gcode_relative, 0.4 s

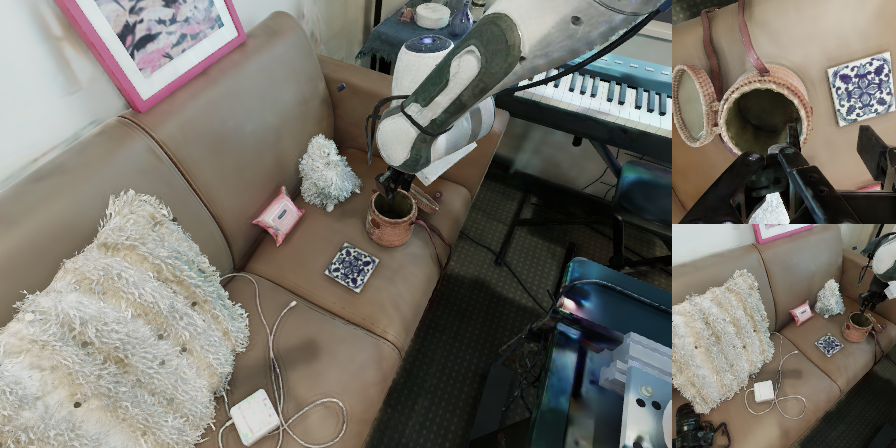R 547 -277 245, 0 -3 -100, 34 94 -3, 48. Camera 405 269 862, 29 -52 -80, -88 -48 0

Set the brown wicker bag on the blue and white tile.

G91 G1 X4.3 Y-7.6 Z-23.8 A0.6 B0.5 C-0.7 S47.9
